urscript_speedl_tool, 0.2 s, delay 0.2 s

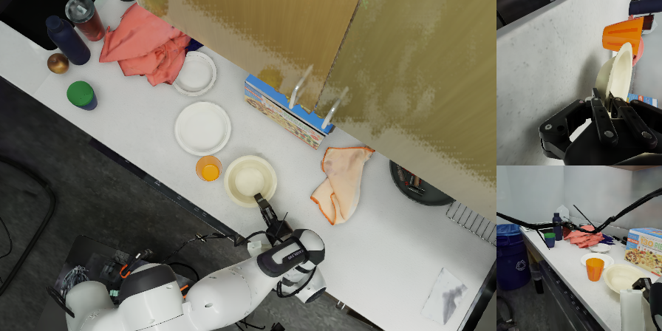R 33 1421 187, -42 45 79, -22 -89 39, 14. Camera 1460, 0 98 20, 100 0 0

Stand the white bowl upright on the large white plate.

speedl(in_tool([-0.005, 0.021, -0.016, 0.02, -0.03, 0.01]), a=5)
rq_move(215)
